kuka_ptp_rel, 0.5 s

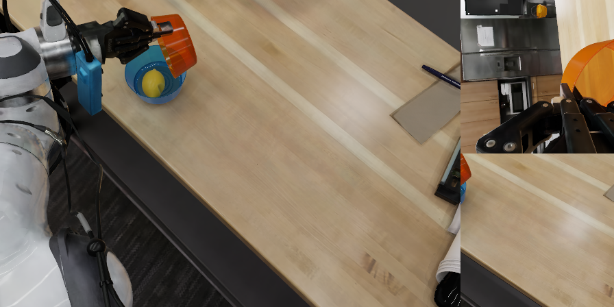R joints 64 45 -9 -77 -77 102 33, 599 496 173, 85 -49 -20, -16 12 -98, 4. Camera 204 39 1002, 31 25 -92, 62 -78 0

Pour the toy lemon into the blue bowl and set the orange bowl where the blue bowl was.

PTP_REL {A1 -18.02, A2 -10.40, A3 9.84, A4 -5.31, A5 28.90, A6 12.21, A7 -17.07}
GRIP(0.0)
